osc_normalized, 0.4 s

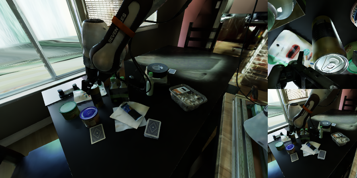R 726 198 121, 30 8 -95, -26 96 0, 89. Camera 249 431 463, 51 -63 -59, -80 -60 -4

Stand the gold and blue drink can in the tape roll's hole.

[0.001, 0.000, 0.000, 0.000, 0.000, 0.000, -0.99]
